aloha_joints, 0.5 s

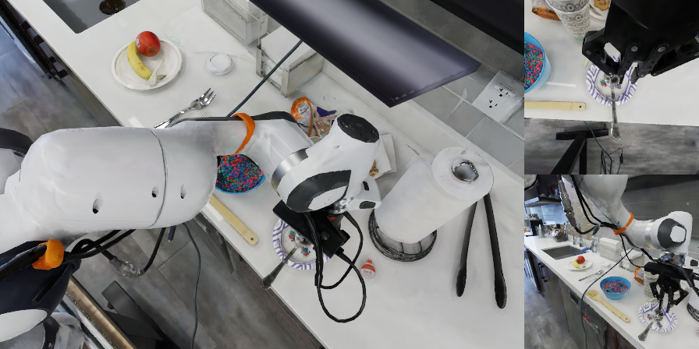R joints -23 29 -3 -96 -10 115 -18, 547 -308 97, -25 -9 -96, -3 -99 10, 24. Camera 302 -369 876, 34 30 -89, 66 -75 0
[-0.403, 0.514, -0.050, -1.676, -0.179, 2.016, -0.320, 0.27]

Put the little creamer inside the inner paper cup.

[-0.538, 0.639, -0.039, -1.472, -0.046, 2.066, -0.443, 0.27]
